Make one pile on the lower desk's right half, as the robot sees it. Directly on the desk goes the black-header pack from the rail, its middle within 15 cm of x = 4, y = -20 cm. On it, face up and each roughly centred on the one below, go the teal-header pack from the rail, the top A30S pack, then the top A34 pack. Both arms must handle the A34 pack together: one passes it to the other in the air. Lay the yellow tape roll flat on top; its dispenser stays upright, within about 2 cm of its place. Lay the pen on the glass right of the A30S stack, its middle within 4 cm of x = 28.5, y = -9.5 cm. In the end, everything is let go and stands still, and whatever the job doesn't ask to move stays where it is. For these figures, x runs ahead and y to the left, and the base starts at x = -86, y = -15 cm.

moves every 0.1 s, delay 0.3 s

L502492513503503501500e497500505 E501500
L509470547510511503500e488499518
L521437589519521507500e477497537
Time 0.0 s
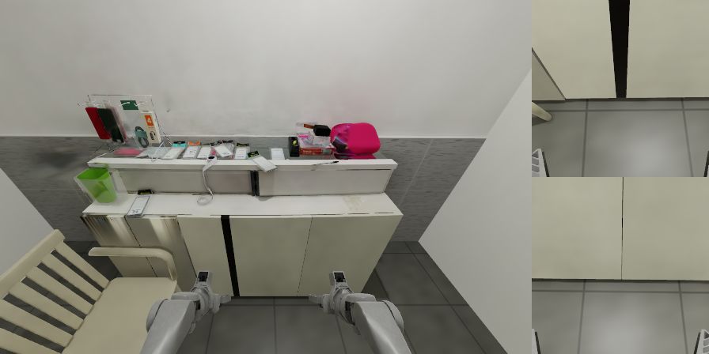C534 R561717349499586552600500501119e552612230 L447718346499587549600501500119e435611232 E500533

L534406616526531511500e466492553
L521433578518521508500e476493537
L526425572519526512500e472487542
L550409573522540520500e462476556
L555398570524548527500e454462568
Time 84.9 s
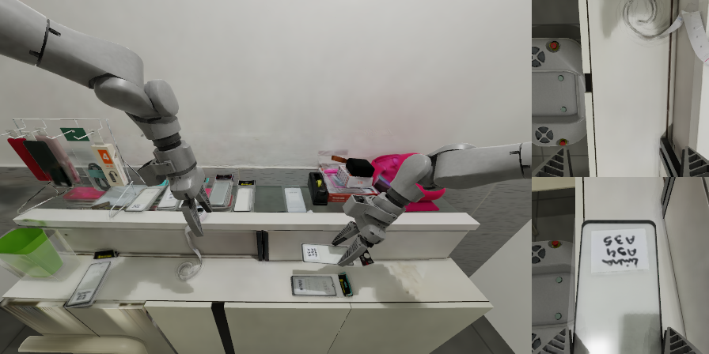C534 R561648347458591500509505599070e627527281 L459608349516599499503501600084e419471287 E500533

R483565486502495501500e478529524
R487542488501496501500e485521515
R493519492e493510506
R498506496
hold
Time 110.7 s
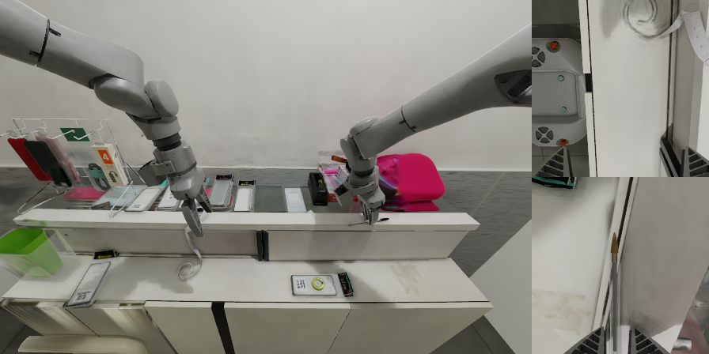C534 R599632374539592508483499598015e598506307 L459608349516599499503501600084e419471287 E500533

R500501501500500500495
R500501501500500500495
R500501502500500500495
R500501502500500500495
R500500502501499500495
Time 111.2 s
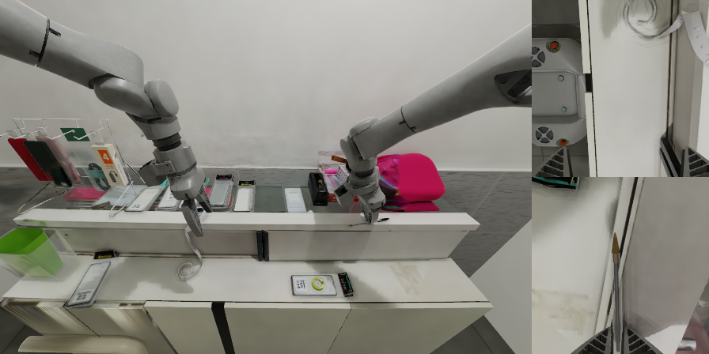C534 R599632373539592507483500599006e598506307 L459608349516599499503501600084e419471287 E500533

R500500502501499500507
R500501502
R500501502
R500501502
R500500502
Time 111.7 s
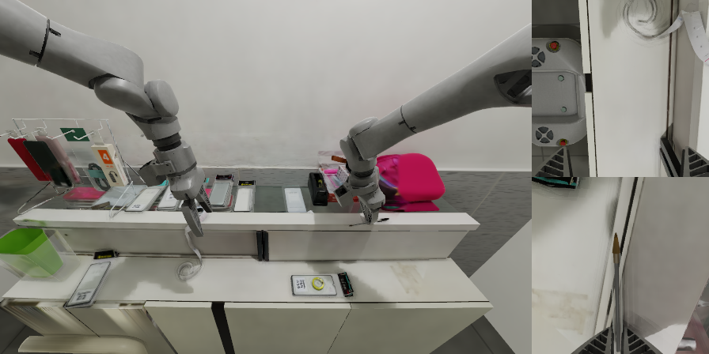C534 R599632373539592507483499599006e598506307 L459608349516599499503501600084e419471287 E500533

R500500502
R500501502
R500501502
R500501502
R500501502
R500501502
R500500502
R500500502
R500491502e501494498
R500472502e502483493
R501465503e503479491
R501477505e502487494
R502491505
R502497504
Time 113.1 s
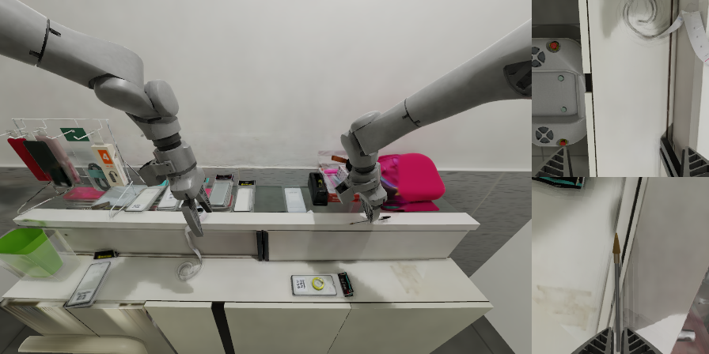C534 R598625372539592507483500599006e598503306 L459608349516599499503501600084e419471287 E500533

R502497504
R502497504
R502497504
R502498503
R501499502
hold
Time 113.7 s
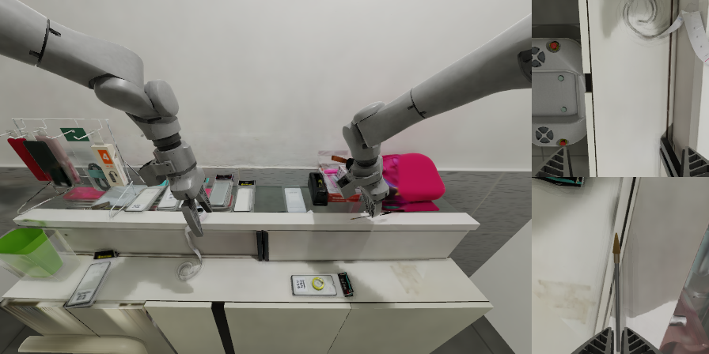C534 R598623373539592507482499598006e598500305 L459608349516599499503501600084e419471287 E500533

hold
R486500505499495501500e496501503
R449501513497483503500e486503508
R403503515494467505500e473505515
R377506504491457504500e464508518
R376506489490455502500e461509518
R396506480491460500500e465510514
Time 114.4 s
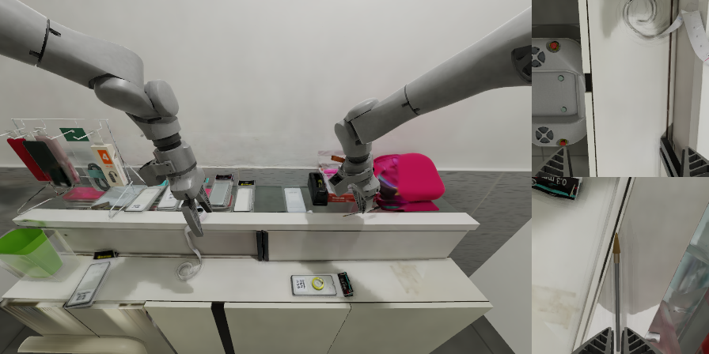C534 R580622379533593514460501592006e593501307 L459608349516599499503501600084e419471287 E500533

R434505481494474500500e477507509
R472505488497489500500e489504504
R493504495499497500500
R497503497
R497503497
